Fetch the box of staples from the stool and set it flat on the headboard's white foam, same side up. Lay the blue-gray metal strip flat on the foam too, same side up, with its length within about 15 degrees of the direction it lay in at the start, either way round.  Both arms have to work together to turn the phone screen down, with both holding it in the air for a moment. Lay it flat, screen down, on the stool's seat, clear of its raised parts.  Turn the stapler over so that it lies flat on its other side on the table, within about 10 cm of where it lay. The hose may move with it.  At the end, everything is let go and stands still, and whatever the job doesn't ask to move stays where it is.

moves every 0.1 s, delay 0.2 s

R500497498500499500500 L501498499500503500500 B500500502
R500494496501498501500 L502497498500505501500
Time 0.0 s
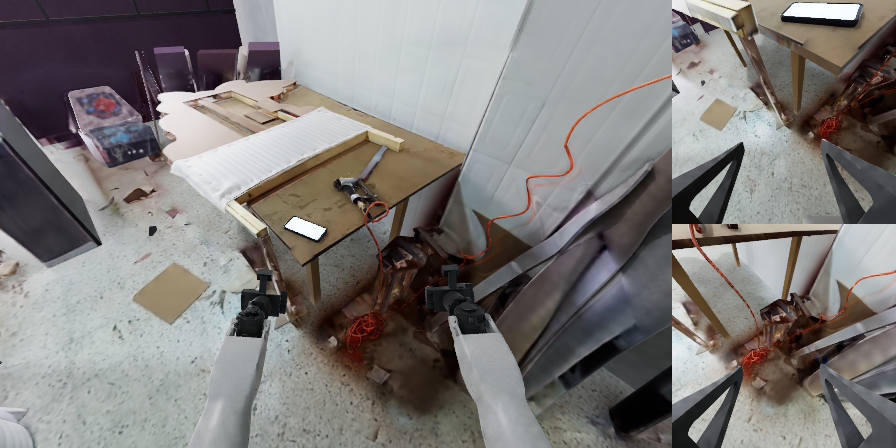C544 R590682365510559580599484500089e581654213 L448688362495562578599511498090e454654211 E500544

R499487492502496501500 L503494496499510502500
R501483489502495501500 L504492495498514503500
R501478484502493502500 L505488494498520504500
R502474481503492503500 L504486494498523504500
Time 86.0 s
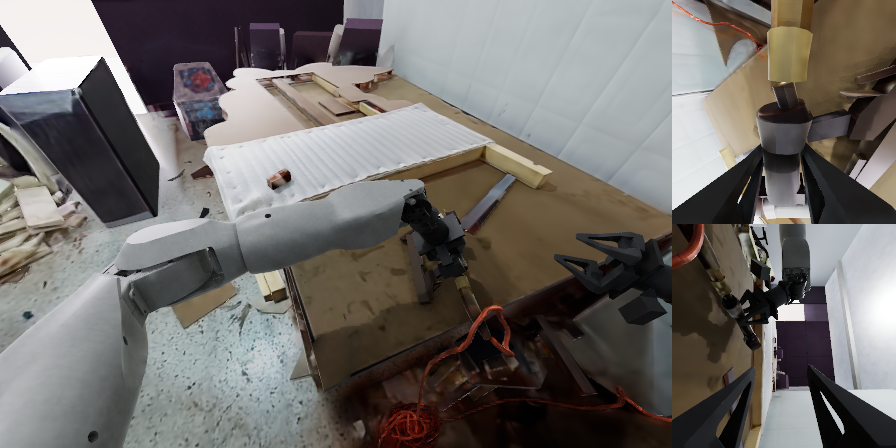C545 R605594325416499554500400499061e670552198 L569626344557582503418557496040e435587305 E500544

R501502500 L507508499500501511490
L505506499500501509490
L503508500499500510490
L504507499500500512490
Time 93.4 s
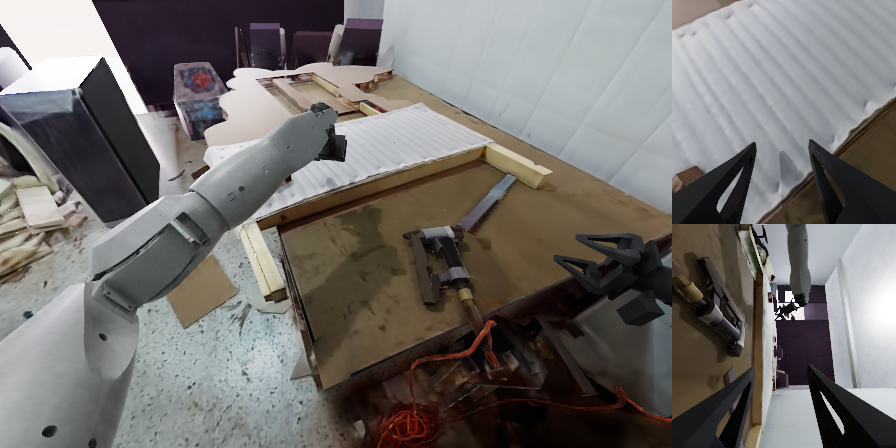C545 R605595325416499555500400499061e670550198 L492607426509578562599500486062e428585305 E500544

L501504499
L501503499
L500503499
L500503500
L500502500
hold
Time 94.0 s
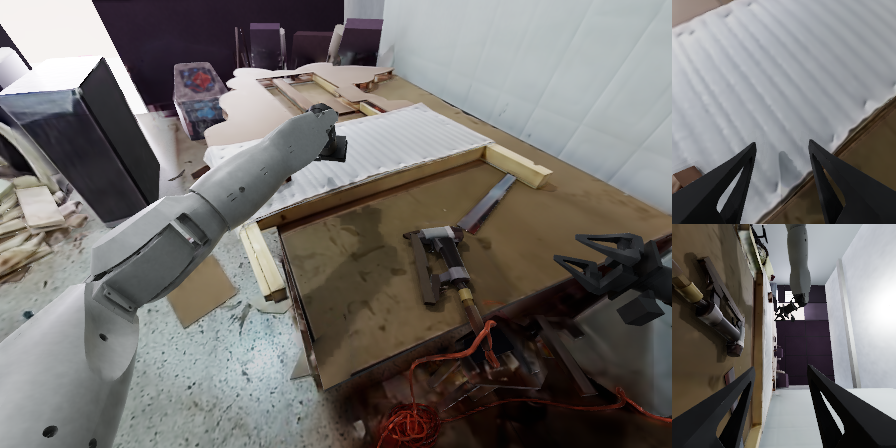C545 R605595325416499555500400499061e670550198 L493607426509578561599500486062e428585305 E500544

B502501494
B503502489
B503502484
B504502482
B504502480
B504503480
B504503481
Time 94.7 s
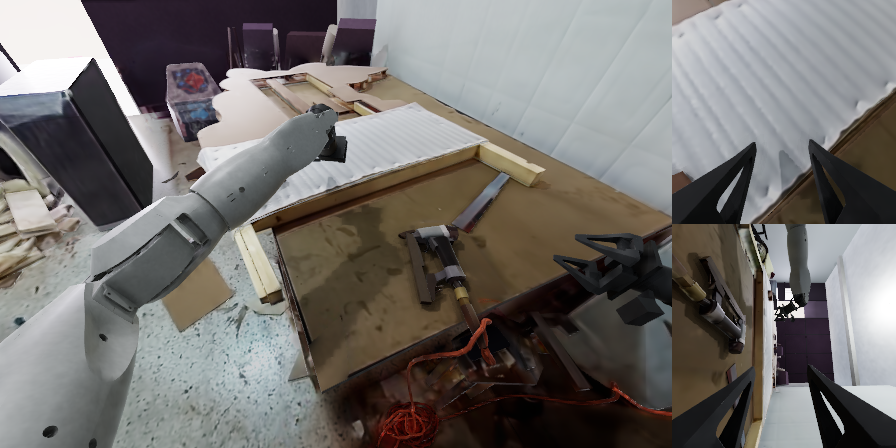C543 R610591333416499555500400499061e675547206 L498604435509578561599500486062e433581313 E500544

B504503481
B504502481
B504502481
B504502481
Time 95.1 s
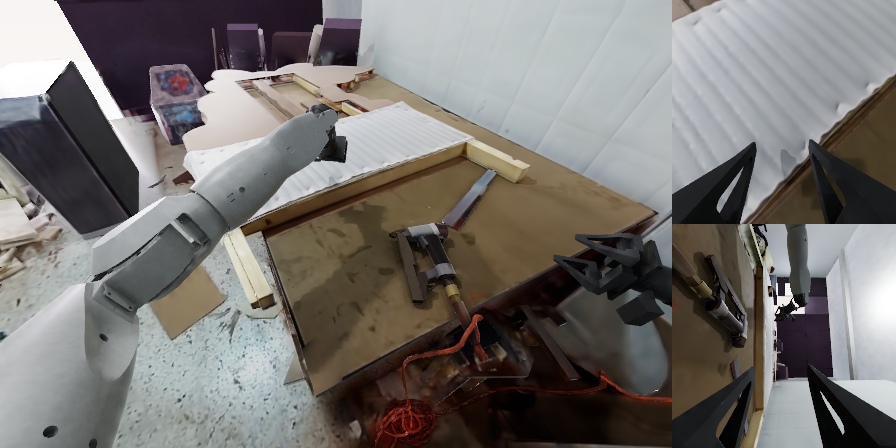C544 R613593328417499555500400499061e678548200 L501605429509578561599500485062e436583308 E500544

B504503481
B503503481
B503503481
B503503481
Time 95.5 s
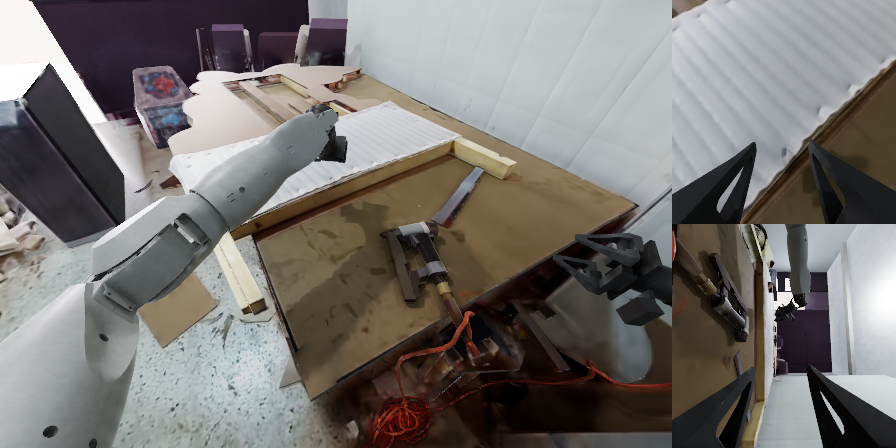C544 R609593329417499555500400499061e674548202 L497605431509578561599500485062e432583310 E500544

B504502481
B504502482
B504502482
B504503481
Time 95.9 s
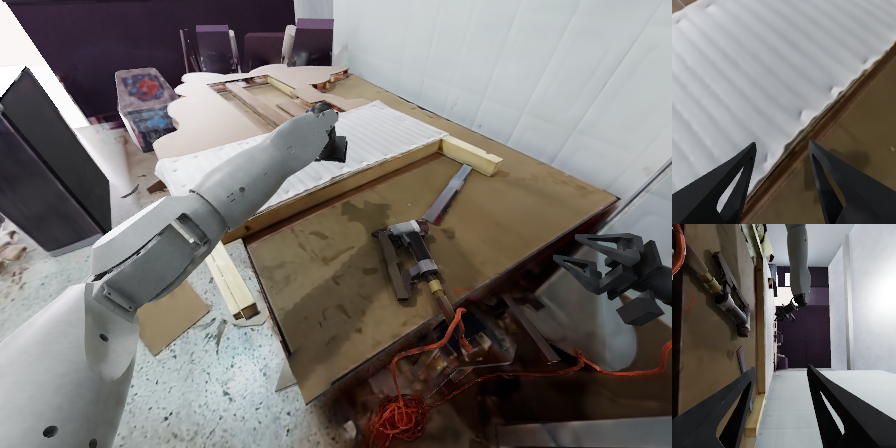C544 R612592328417499555500400499061e676547201 L500604431510578561599500485062e435581309 E500544

B504503481
B504503481
B504503481
B503503481
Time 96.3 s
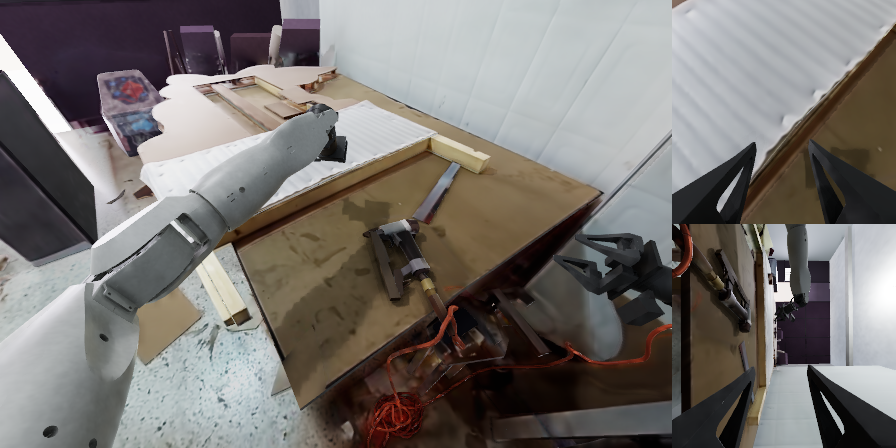C544 R612592328417499556500400499061e676547201 L500604431510578561599500485062e435581309 E500544

B503503481
B503503481
B504503481
B504503481
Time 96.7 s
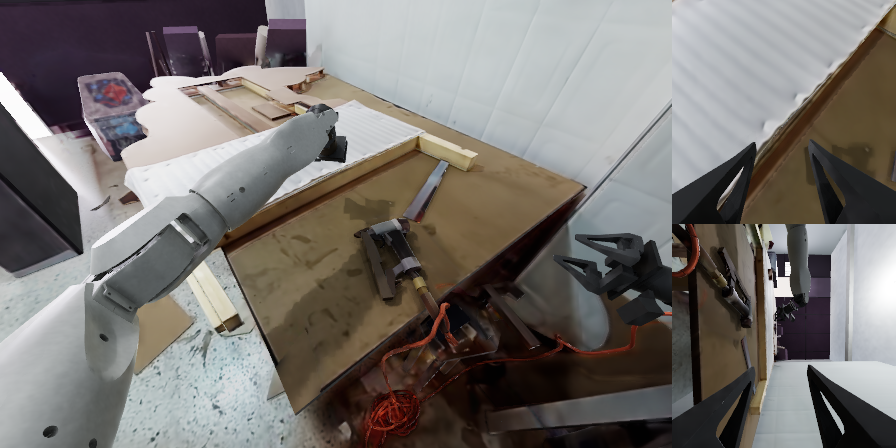C544 R606591330417499555500400499061e671547203 L494604432509578561599500486062e429581310 E500544

B504502481
B504502481
B504503482
B503503482
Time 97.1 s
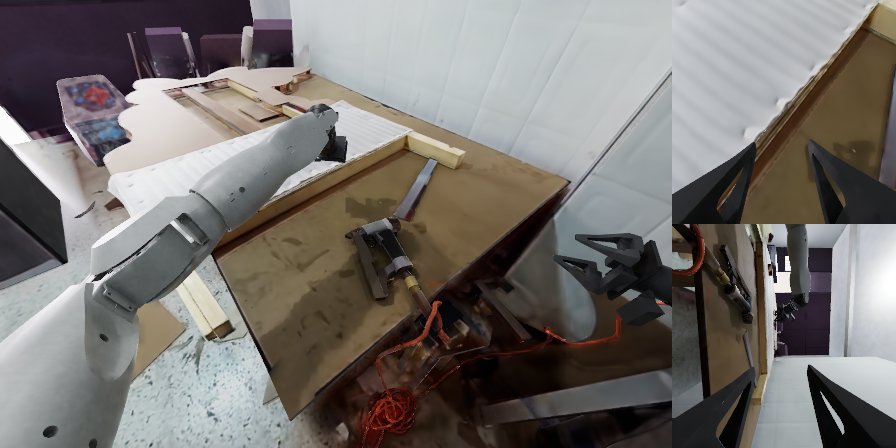C544 R606591330417499555500400499061e671547203 L494604432509578561599500486062e429581310 E500544

B503503481
B503503481
B504503481
B504503481
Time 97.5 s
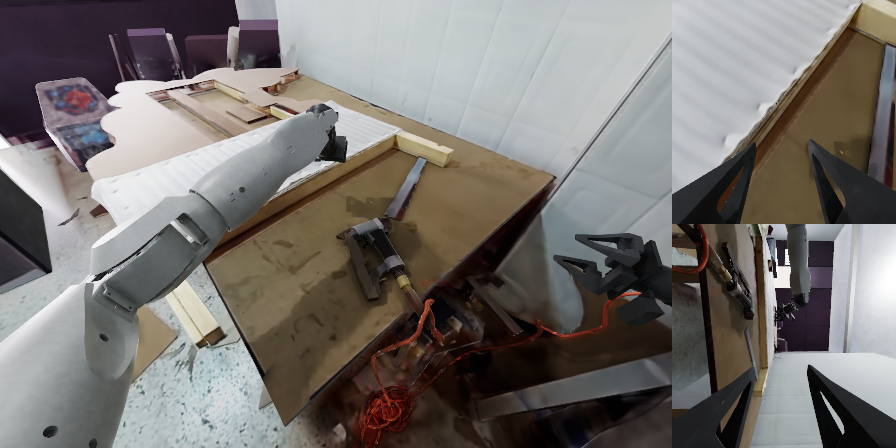C545 R609593330417499555500400499061e674548203 L497605432509578561599500485062e432583310 E500544

B504503481
B503503481
B503503481
B503503481
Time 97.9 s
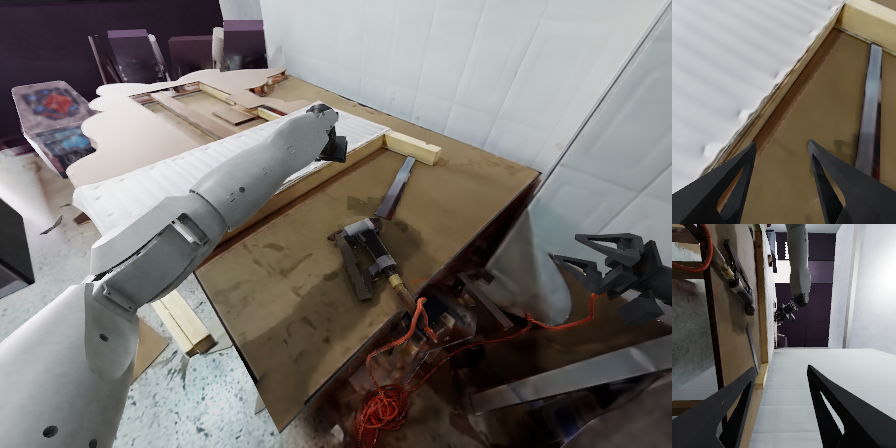C545 R612590329416499555500400499061e678545202 L500602430509578561599500486062e436580308 E500544

B504503481
B504503481
B504503482
B503503482
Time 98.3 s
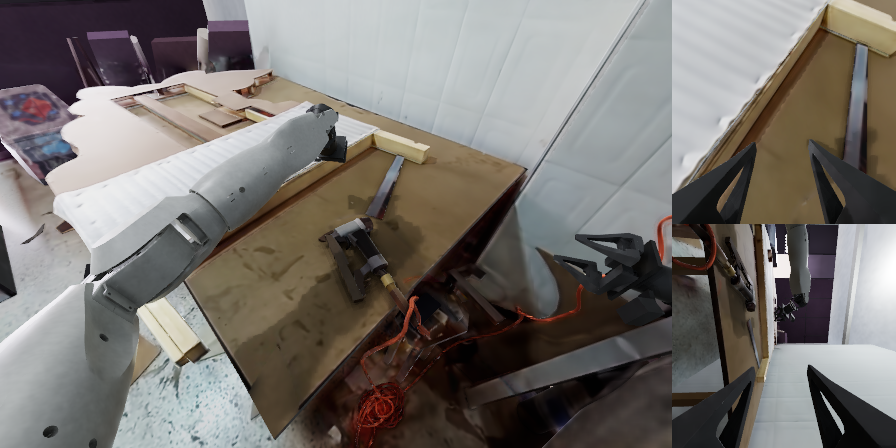C545 R612590329416499555500400499061e678545203 L500602430509578561599500486062e436580308 E500544

B503503481
B503503481
B503503481
B503503481
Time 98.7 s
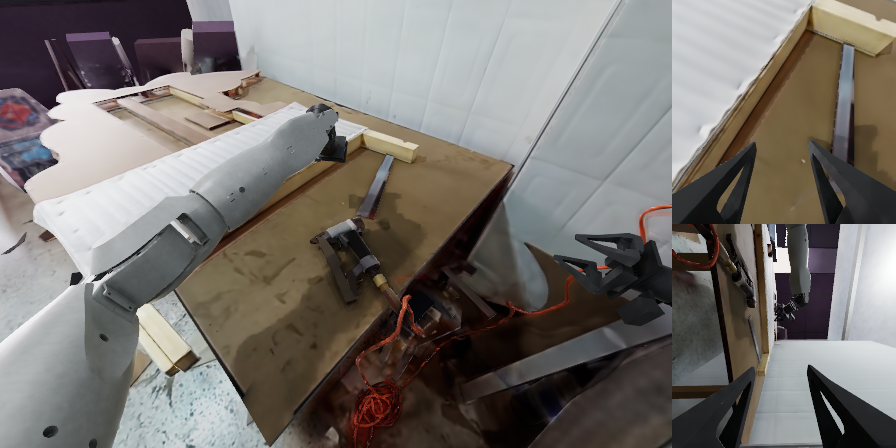C544 R611590330417499555500400499061e675546202 L499603431509578561599500485062e434580310 E500544

B503503481
B503503481
B504503481
B504503481
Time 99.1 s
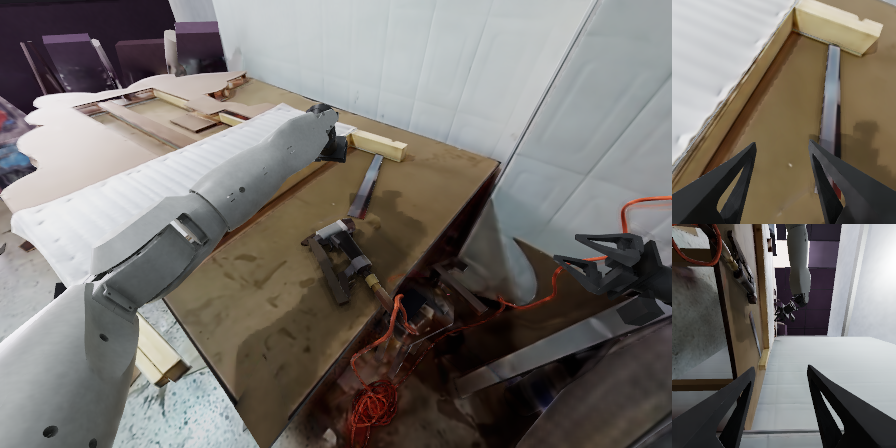C544 R610595326417499556500400499061e674551199 L499608429510578561599500485062e433585308 E500544

B504503481
B503503481
B503503481
B503503481
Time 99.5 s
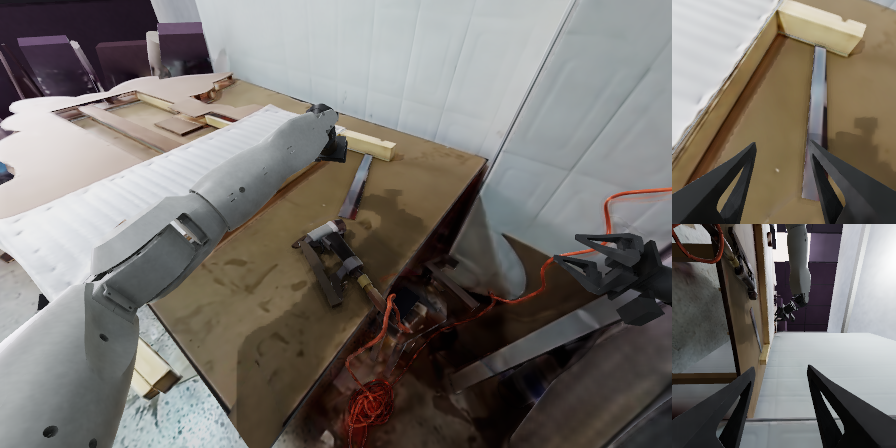C544 R610588333416499554500400499061e677543207 L497600433508578562599500487062e434578310 E500544

B503503481
B503503481
B503503481
B503503481
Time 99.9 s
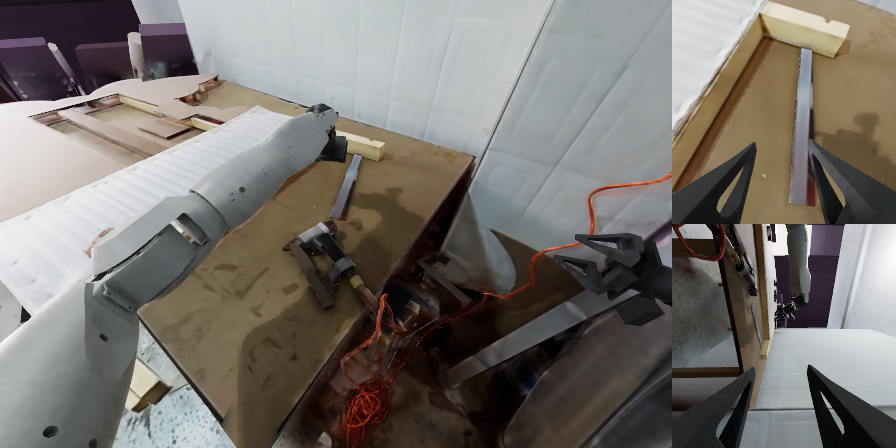C544 R608591330417499555500400499061e672547202 L496604432509578561599500485062e431581310 E500544

B503504482
B503504482
B503504481
B503503487
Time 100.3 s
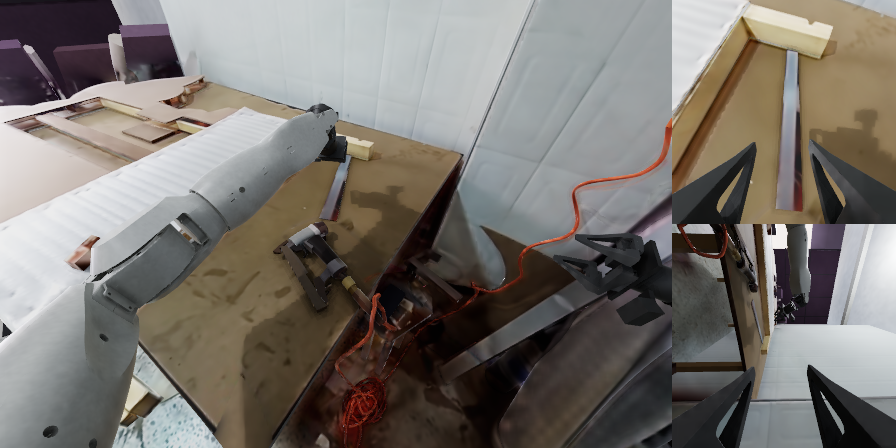C544 R608591330417499555500400499061e672547203 L496604432509578561599500485062e431581310 E500544

B502502492
hold
hold
hold
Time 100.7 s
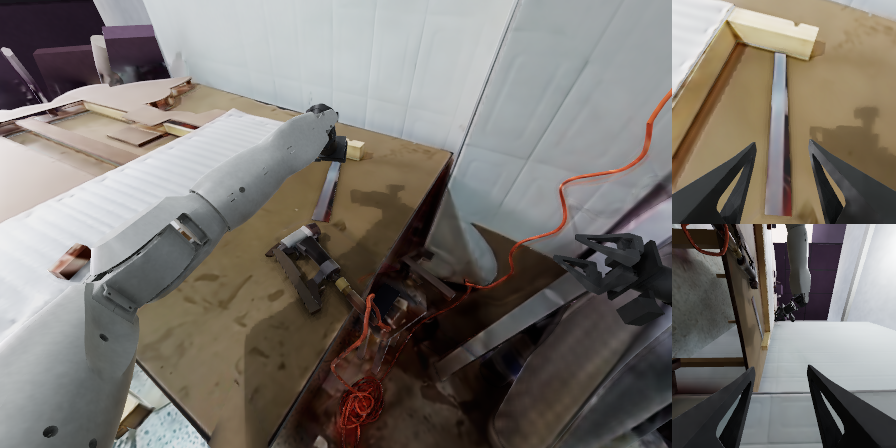C544 R609592331416499554500400499061e676548205 L496605430508578562599500487062e433582308 E500544

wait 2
L499507504500500500509
L499513509499500500509
L498523516499500501505e508489506
L499529520e512487508
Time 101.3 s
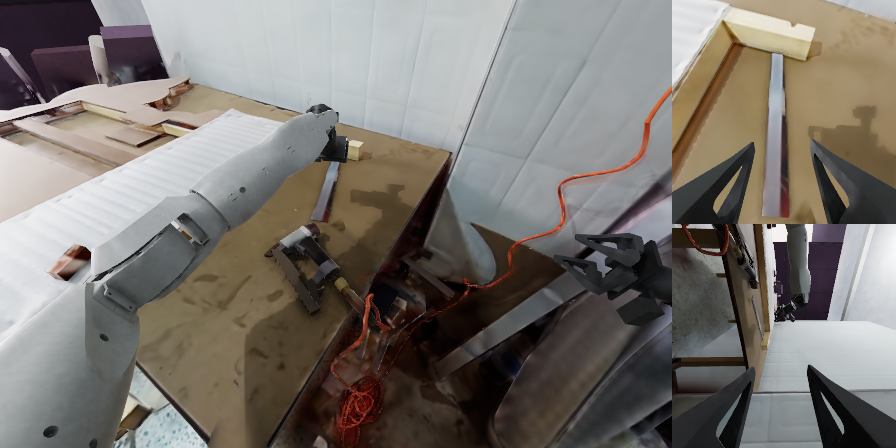C544 R609592331416499554500400499061e676548205 L496606431509578561599499487067e433582308 E500544

L498519518
L499516518
L501523518
L502528515
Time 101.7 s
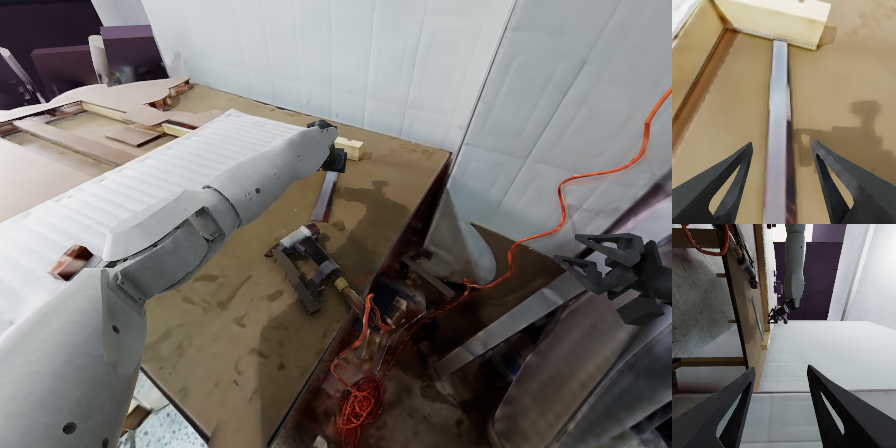C544 R609592331416499554500400499061e676548205 L494618437508580560599499487070e438580310 E500544

L503529508e515499504
L502526504e509500502
L500521503
L500512505
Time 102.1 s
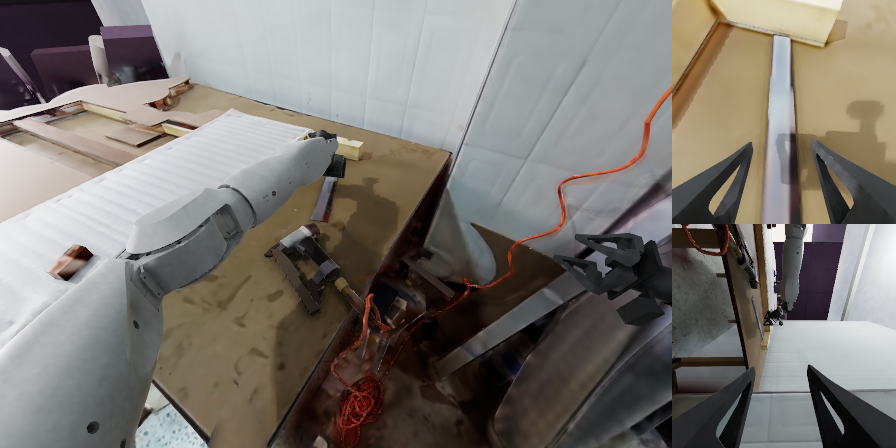C544 R609592331416499554500400499061e676548205 L495628442508580560599500487070e444579311 E500544

L500508503
L502509500
L502510500
L501511500
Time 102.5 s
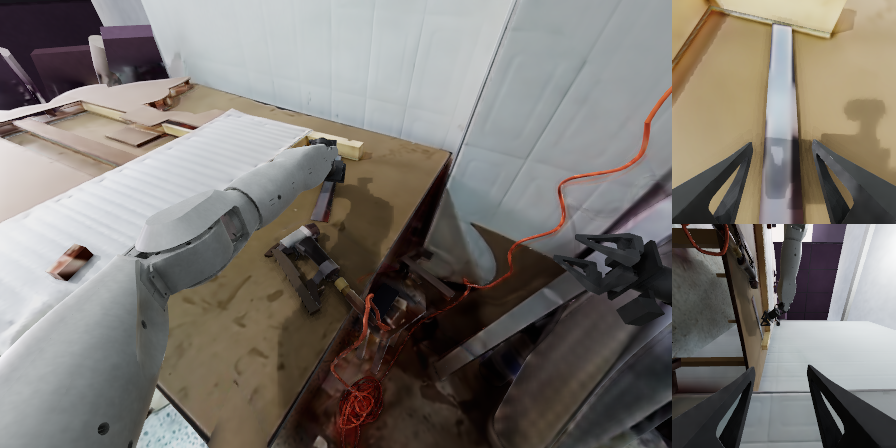C544 R609592331416499554500400499061e676548205 L494632444508579561599499487070e446580312 E500544

L500513499e501499501
L501512499e501499501
L501507500
L499507500
